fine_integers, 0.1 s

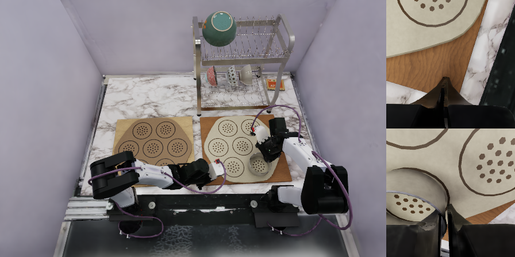R 201 -302 44, 22 10 -97, 60 -80 5, 5. L 112 -38 31, 23 -73 -65, -95 -30 0, 0. Camera -165 40 972, 50 0 -87, -1 -100 0
20110,-30156,4362,-29276,-9944,-3791,480,11210,-3795,3076,19913,-14645,9249,0

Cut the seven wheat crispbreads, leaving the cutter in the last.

17139,-30859,2688,-30290,-7404,-2116,0,10534,-1836,931,20573,-15149,8419,0
